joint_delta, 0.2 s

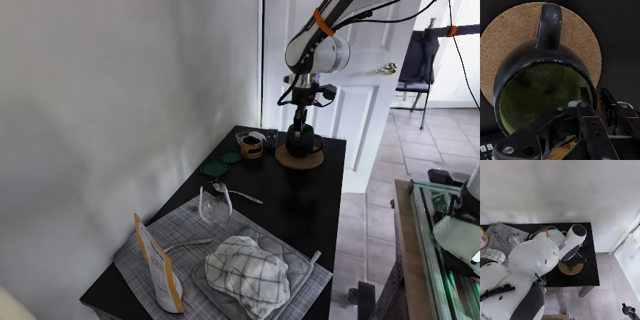R joints -30 17 -2 -128 14 140 -45, 453 -260 107, 0 17 -99, -3 99 17, 17. Camera 313 567 545, 34 -77 -54, -92 -38 -3

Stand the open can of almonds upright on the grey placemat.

R501496498500499491500522
